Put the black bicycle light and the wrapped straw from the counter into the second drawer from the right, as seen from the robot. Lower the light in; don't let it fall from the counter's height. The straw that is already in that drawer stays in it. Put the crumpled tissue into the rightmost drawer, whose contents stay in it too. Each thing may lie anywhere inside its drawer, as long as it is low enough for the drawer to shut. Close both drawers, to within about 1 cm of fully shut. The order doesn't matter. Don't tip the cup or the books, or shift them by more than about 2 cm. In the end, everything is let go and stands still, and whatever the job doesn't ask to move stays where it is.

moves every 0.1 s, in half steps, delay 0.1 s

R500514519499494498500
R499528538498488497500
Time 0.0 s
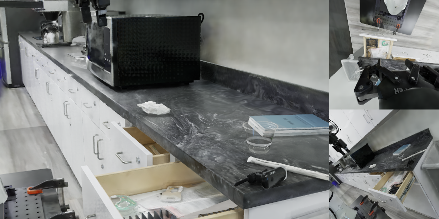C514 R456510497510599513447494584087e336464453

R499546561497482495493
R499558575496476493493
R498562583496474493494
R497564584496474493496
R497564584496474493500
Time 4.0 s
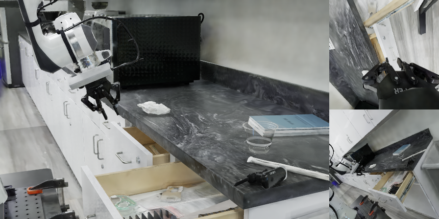C514 R452587582538591513408539495037e398450496

R496588533501476474493
R496592528500476472500
R499580526499480475500
R501570525500482477500
R504558523501484478500
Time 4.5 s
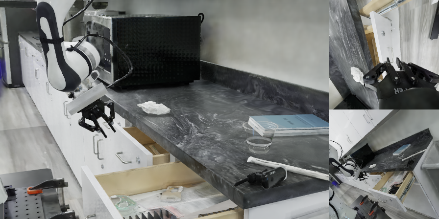C514 R449603585548585519417552480029e408457507

R506548517501486478500
R507538515500490481500
R506530513501492483500
R507518512502494487500
R506514510503494489495
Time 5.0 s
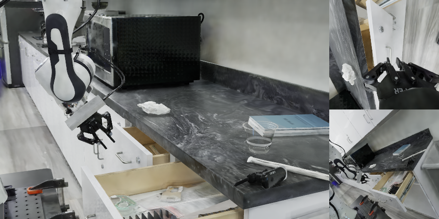C514 R448614586555581522424559472029e413462515

R508510509503494489495
R507510508503494489500
R505512509503494489500
R503514510503494489500
R503508510504496491500
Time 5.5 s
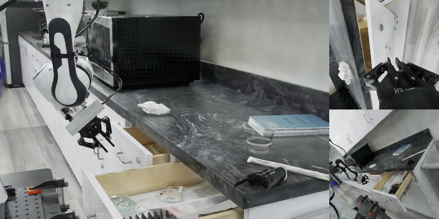C514 R448616587556579524427561469024e414464517

R505504509502498492500
R507498508503500493500
R507494508503500493500
R506492506503500493500
R506492506504500495500
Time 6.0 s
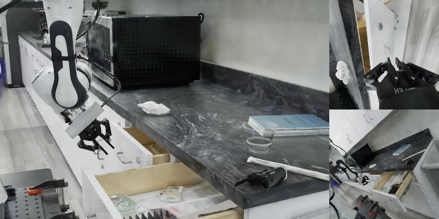C514 R448618587557578524429562468024e414466519

R503494505
R502494503
R501496502
hold
hold
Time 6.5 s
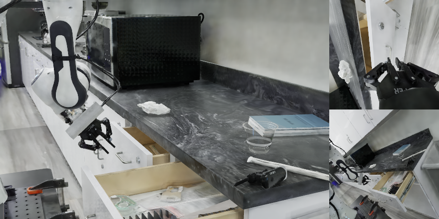C514 R449617588559577526430564469024e414466519

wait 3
R511512507
R521528515
R531546524
R540564527
R540570525
R539570518
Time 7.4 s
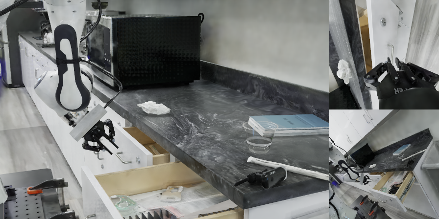C514 R452620591560575527431566469024e417469521

R534560514
R530550510
R522536505
R514524501
R510516497
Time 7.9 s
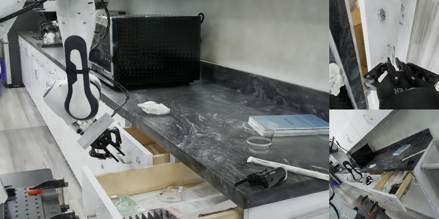C514 R456628594559576527430565469024e422476525

R507512496
R506512494498500501475
R506512494497500502475
R506512494497500502477
R504510495498500501487
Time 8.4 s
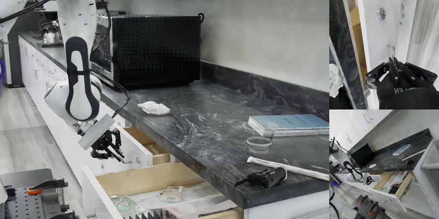C514 R456629594559576526430565469008e422477526

R507506496498500501492
R507506496498500501492
R507506496498500501492
R504506495
R503506493
R501506495
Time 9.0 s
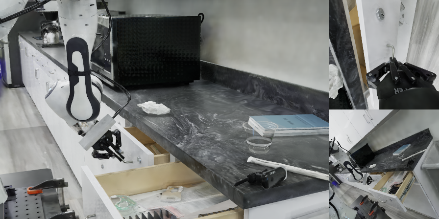C514 R457629594559576526430565469008e422477526

R500506493
R479506485
R457506475
R431506462
R403506451
R387506444
R373506436
R368506435
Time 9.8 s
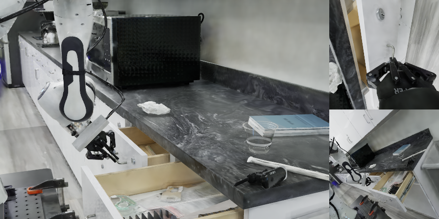C514 R451629592560575527431566470008e421475526

R373506436
R370506436
R370506436
R376506437
R382506440
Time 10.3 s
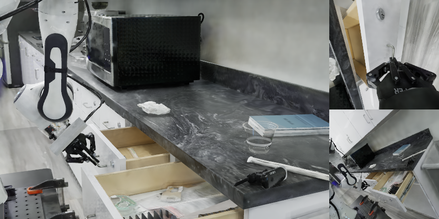C514 R435629584560575527431566470008e415472527

R392506444
R402506449
R415506455
R424506459
R440506466
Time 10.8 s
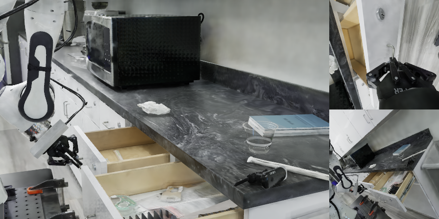C514 R422629579560575527431566470008e410470528

R444506469
R446506469
R446506469
R445506467
R444506469
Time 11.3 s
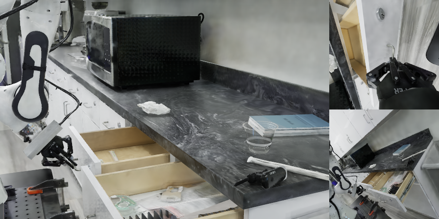C514 R418629577560575527431566470008e408470528

R445506467
R450506472
R456506473
R461506474
R462506476
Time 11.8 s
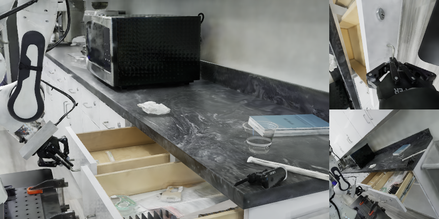C514 R416629576560575527431566470008e407470528

R465506477
R465506477
R465506477
R465506477
R481506484496502505524
R498506492496502505524
R486490488496502505523
R476470484497502502514
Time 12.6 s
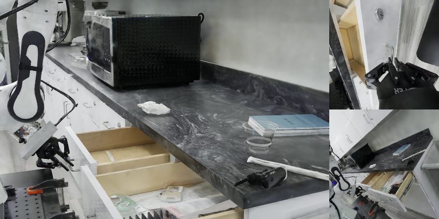C514 R415629576559576527431565469022e407470528

R465448481498500501505
R458428476
R465404477501510502500
R477386477503520505500
R490364480507532508507
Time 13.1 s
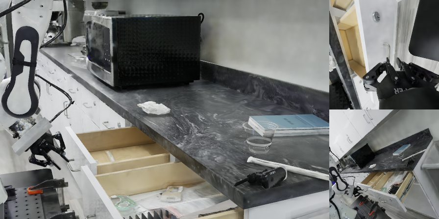C514 R410625575557578524427562472032e404466525

R501350483509540511507
R509348483512544512510
R513350483513544513500
R520362486514546512508
R524374490514546512500
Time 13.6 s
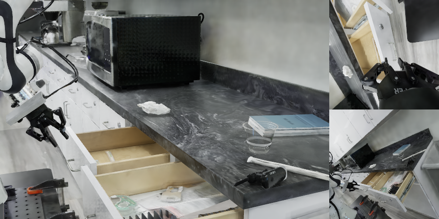C514 R410604576554583512416555496043e393453507

R534390498513546513507
R540402509514546515500
R551418518514544515507
R558428530515544517500
R546448526510532513500
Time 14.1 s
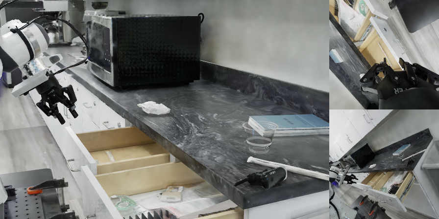C514 R419587579548588502415546527052e384448494

R547460532508530514500
R549466536506530513500
R548472537506530513500
R555476544504532514508
R557482548503536517508
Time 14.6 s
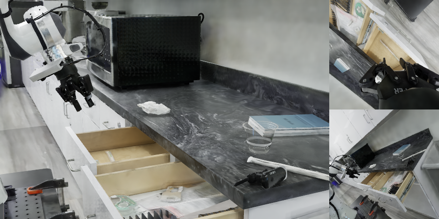C514 R431580585542591500420537547055e387448494

R546486545503532517506
R549488550504532519500
R551486553504534519500
R542486547503530517500
R545486552504532519508
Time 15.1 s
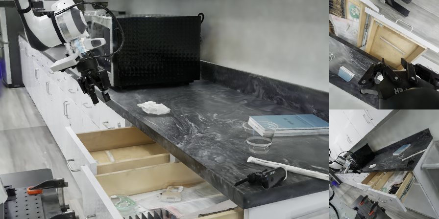C514 R444577593534594496430528565062e395450500

R547488556505534520508
R540488551506530517507
R545490555506532517500
R546492557507536519500
R536492553504534519500
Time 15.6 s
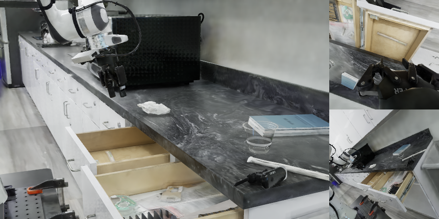C514 R457575601525597495442519579070e404455506

R540492558506536517508
R543494563507538519508
R534494557506534517507
R539496561507536519500
R540498562508536521500
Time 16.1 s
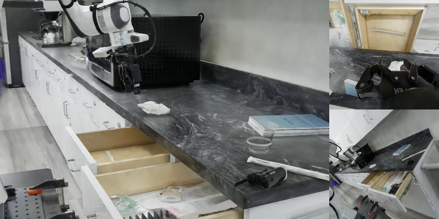C514 R470574610515599495460511591078e414462513

R533498559507534519500
R530498557507532519507
R523498554506528517507
R514496550505524516506
R506496545504520514500
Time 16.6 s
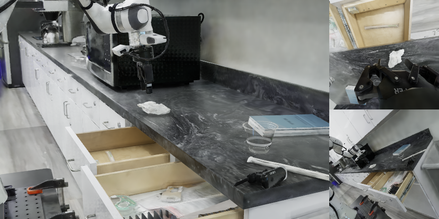C514 R481575617508600497477504597085e421470518

R498494539504518514500
R489492532503512512500
R484492528502510511500
R483490526502510511500
R482490525502510511500
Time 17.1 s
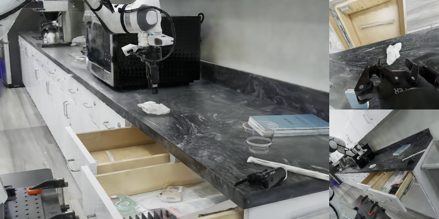C514 R485576620505600499484502599085e425474521

R484490524502510511500
R484492524502510511500
R478490522501508509500
R475490520501506509500
R470490516500504507500
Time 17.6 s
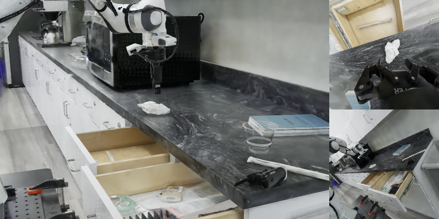C514 R488576622503600499488501599085e427477523

R467488515500502507500
R464488514500502507500
R463488513500502507500
R469488511
R481492507
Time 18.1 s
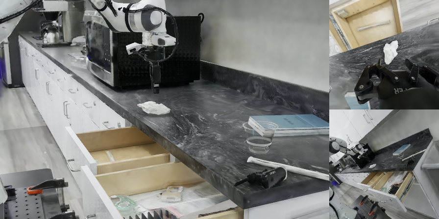C514 R486576624500600500489501599085e427478523

R491494501
R500496496
R503498493
R503498493
R500498496
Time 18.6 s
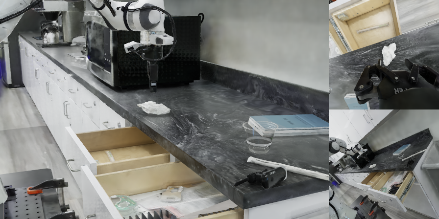C514 R484575624499600499490501599085e426478524

R498498497
R496498498
R496498498
R496498498
R496498498
R496500498
R496502498
